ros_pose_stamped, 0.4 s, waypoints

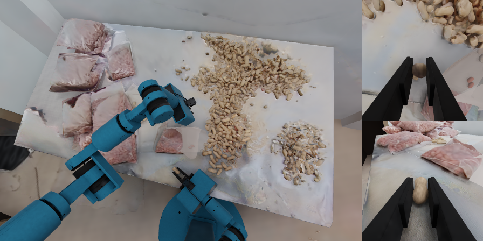R 351 123 18, 51 81 -29, 84 -54 0, 17. L 602 100 95, 19 -24 -95, -84 -53 -3, 16. Camera 353 0 751, 29 18 -94, 15 -98 -14
right_pose: {position: {x: 0.3514, y: 0.1228, z: 0.0184}, orientation: {x: -0.704, y: -0.385, z: -0.523, w: 0.287}}
right_gripper: {position: 0.0171}
left_pose: {position: {x: 0.6017, y: 0.1004, z: 0.0947}, orientation: {x: 0.865, y: -0.479, z: 0.140, w: 0.059}}
left_gripper: {position: 0.0158}

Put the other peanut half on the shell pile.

right_pose: {position: {x: 0.3512, y: 0.1226, z: 0.0459}, orientation: {x: -0.706, y: -0.379, z: -0.524, w: 0.288}}
right_gripper: {position: 0.0154}
left_pose: {position: {x: 0.5928, y: -0.0219, z: 0.0860}, orientation: {x: 0.878, y: -0.430, z: 0.191, w: 0.086}}
left_gripper: {position: 0.0131}
